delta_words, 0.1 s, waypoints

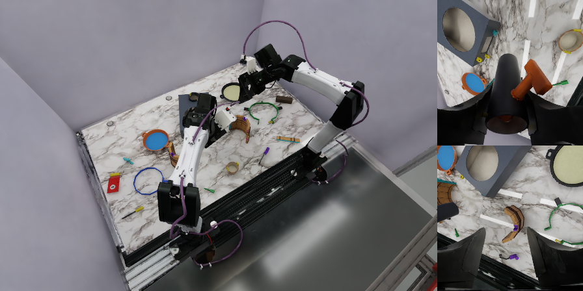R 115 703 702, -63 73 27, 61 26 74, 74. L -55 737 506, 15 86 49, 60 31 -74, 50. Camera 940, 0 85 53, 100 0 0

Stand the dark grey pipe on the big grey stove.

R left 23 up 6 near 36 tipnear 21 cw 4 tipleft 3 open 1 L right 11 up 61 away 10 tipaway 16 cw 9 tipleft 7 close 11
